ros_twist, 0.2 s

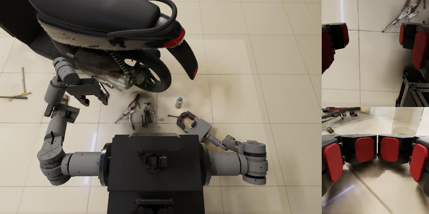R 425 -188 19, 66 68 -32, 72 -69 -1, 1. L 416 417 341, -1 -1 -100, 2 -100 1, 106. Camera -28 -15 1425, 36 -1 -93, 0 -100 1

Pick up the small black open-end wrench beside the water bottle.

right_twist: {linear: {x: -0.005, y: -0.013, z: -0.004}, angular: {x: 0.01, y: 0.01, z: -0.07}}
right_gripper: {position: 0.000}
left_twist: {linear: {x: 0.000, y: 0.000, z: 0.000}, angular: {x: 0.00, y: 0.00, z: 0.00}}
left_gripper: {position: 0.106}
